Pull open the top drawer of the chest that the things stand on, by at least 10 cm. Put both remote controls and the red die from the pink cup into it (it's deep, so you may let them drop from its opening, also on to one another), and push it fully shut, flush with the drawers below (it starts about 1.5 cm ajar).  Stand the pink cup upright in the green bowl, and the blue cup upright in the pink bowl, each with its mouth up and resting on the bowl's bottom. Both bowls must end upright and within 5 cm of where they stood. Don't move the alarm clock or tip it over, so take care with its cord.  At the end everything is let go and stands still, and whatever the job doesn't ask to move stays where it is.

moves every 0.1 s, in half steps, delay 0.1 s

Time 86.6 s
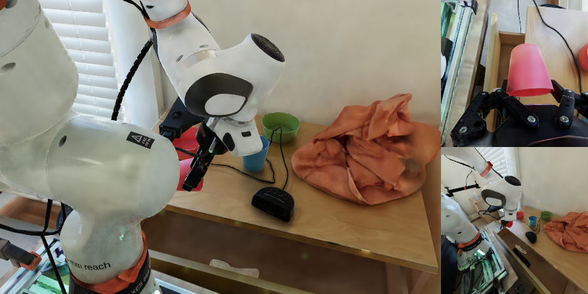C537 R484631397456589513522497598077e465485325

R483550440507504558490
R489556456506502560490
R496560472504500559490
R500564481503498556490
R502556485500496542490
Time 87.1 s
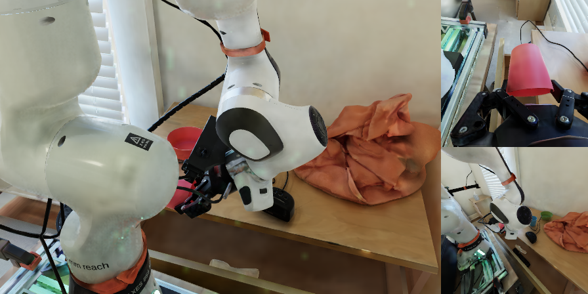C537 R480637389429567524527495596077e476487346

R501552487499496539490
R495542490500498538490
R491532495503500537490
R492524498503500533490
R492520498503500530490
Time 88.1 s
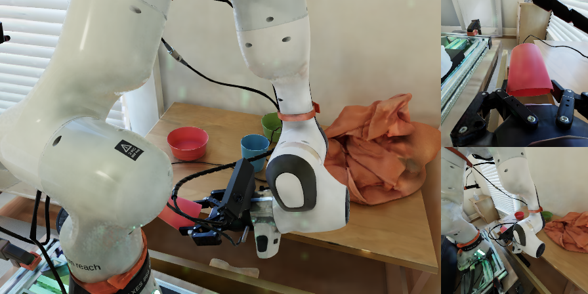C537 R481650386411538526528498596077e498512382

R492494502499502513490
R491488504498500511490
R490484505499500509490
R491484504498500508490
R493488500498502508490
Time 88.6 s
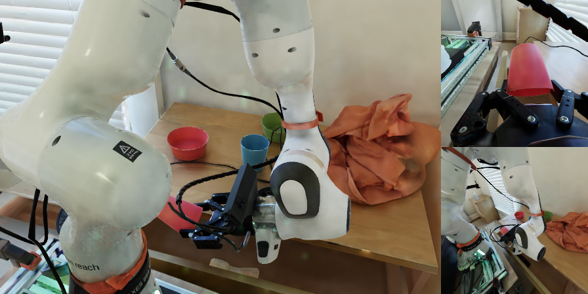C537 R481651386410535527528498596077e501516384

R494492499497500505490
R497494498
R498498496
R499498497
R499498497
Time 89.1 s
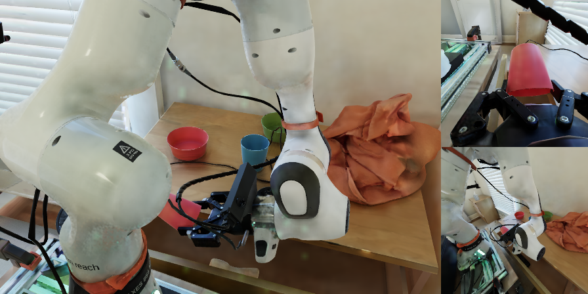C537 R480650387409533527529499596077e501516384

R499498497
R499498497
hold
hold
hold
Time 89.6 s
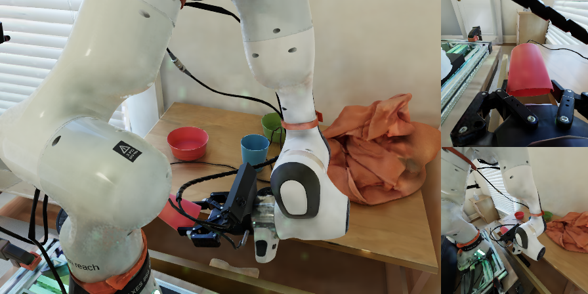C537 R480650386409533526528500596077e501516384

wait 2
R501484505496500488490
R502468513492500474490
R502450520489500460490
R499432525487500448490
R495418532486502442490
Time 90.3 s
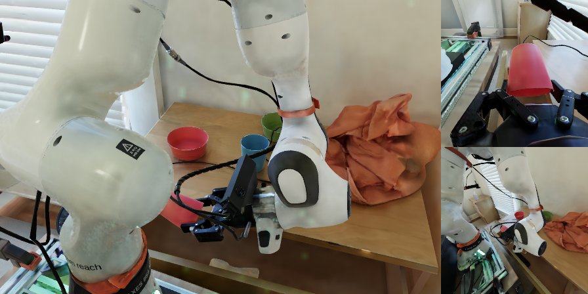C537 R482648388413542523527502596077e495509379

R489410538489502442490
R491408549493504442490
R497408559497504444490
R504416570501504449490
R511426575501504452490
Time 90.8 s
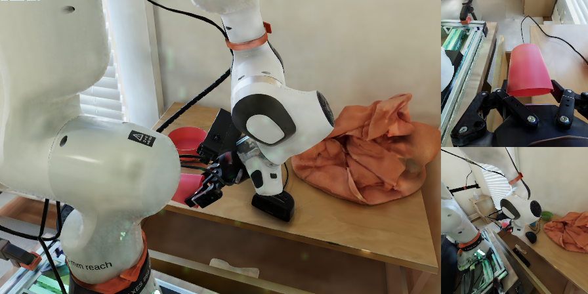C537 R485636395432572514525505597077e475488351

R515440575500502458490
R518452574498500461490
R523462573496498465490
R529466576495496466490
R534466579494496468490
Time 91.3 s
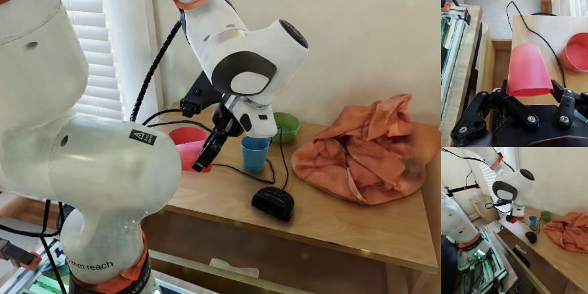C537 R490624409453588511525501597077e467485332

R535466580494496468490
R537466581494494468490
R537470581494494468490
R539476582495494466490
R542482584493494465490
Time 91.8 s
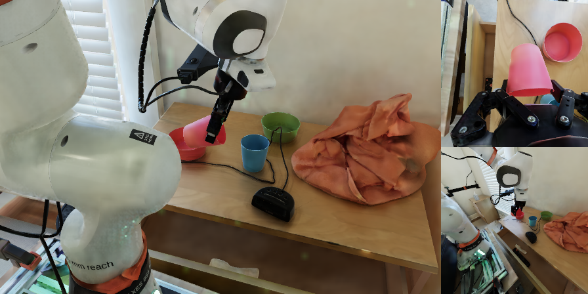C537 R497615423472596507522500597077e465484334

R547490585494492464490
R551496585492490463490
R557504584493490461490
R559510583495490459490
R564516584496488460490
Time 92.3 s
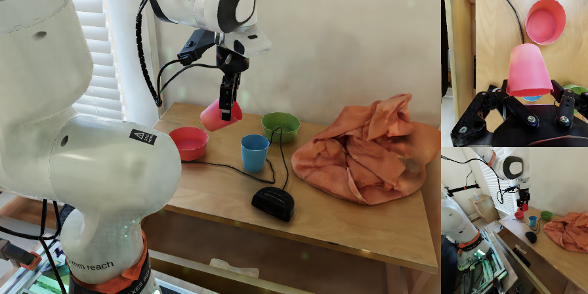C537 R507610436497600502518498598077e465485341

R565520582496486460490
R566522580496486460490
R566524580496486460490
R565524582496486460490
R564524584496486460490
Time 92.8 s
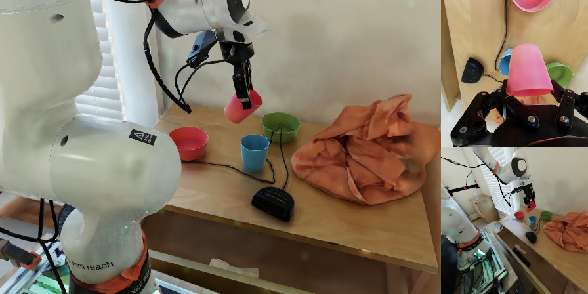C537 R521610449526597501511497599077e467487353

R563524585497486458490
R560526586496486460490
R554528587496484460490
R554528587496484460490
R557530584495484459490
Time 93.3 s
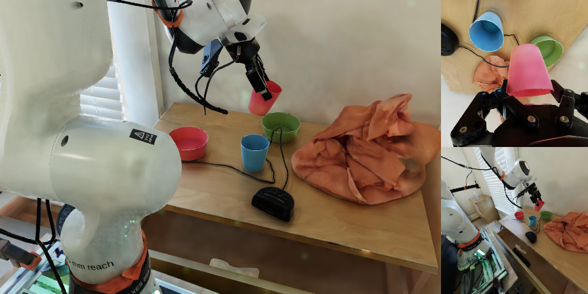C537 R535610462552585502503496600077e469491365

R558534582493486461490
R555548576492488463490
R551562571491488464490
R537584558491490473490
R526598546491492480490e509572592
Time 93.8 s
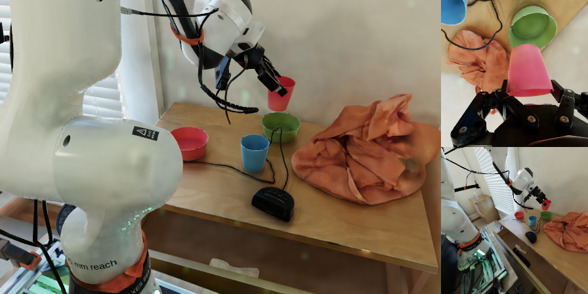C537 R546614474571570506495496600077e471499379

R512604533493494489490e510568579
R504596524493496493490
R498586518494496499490
R496574514496496500490
R493564512495496501490
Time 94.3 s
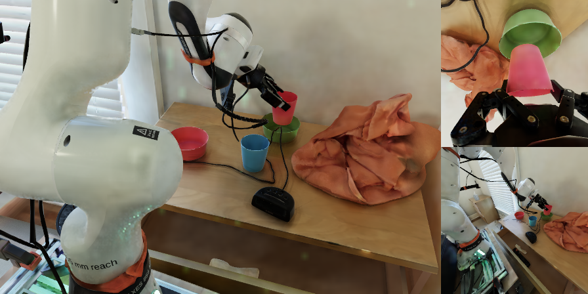C537 R550628478576565506494498600077e472508391

R491556511495494501490
R489552510495494501490
R488548509495494504490
R487542506495494504490
R487540506495494504490
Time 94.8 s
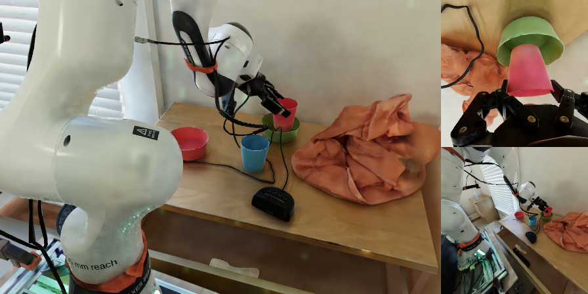C537 R551633479577564505495498600077e473512394

R485540505495494504490
R485542505495494504490
R484542504495494504490
R484540504495494504490
R484534504495494504490
